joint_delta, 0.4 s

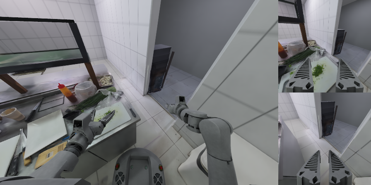R joints -70 -5 4 -150 26 -79 -23, 499 -238 128, 77 -4 -64, -5 -100 0, 37. L joints 127 -3 -8 -162 -5 17 -7, 354 252 215, 93 -2 -37, -1 -100 2, 119. Base. Camera 65 27 654, 74 0 -67, 3 -100 2

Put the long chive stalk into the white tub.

R500500500500500500500501 B507500477
